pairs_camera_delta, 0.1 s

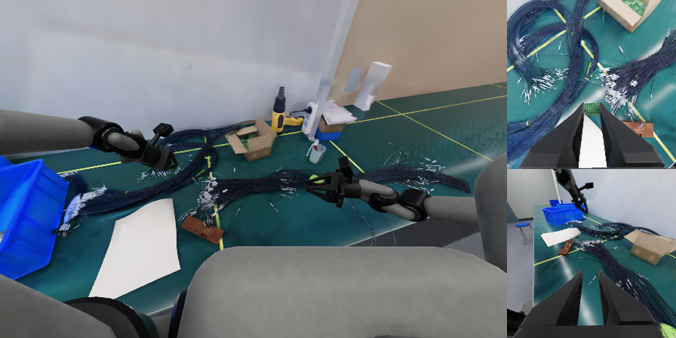R 178 54 513, -94 -3 34, 26 -70 67, 25. L -290 -19 575, 18 23 96, 94 24 -23, 24. Base. Camera 592, 0 -69 -72

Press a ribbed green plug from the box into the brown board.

R: position x=+0 y=+0 z=+0 rotation rx=+0.0 ry=+0.1 rz=+0.0 grip=+1 | L: position x=+0 y=+0 z=+0 rotation rx=+0.1 ry=+0.0 rz=-0.1 grip=-24 | base forward=-9 left=+4 turn_left=+0.4
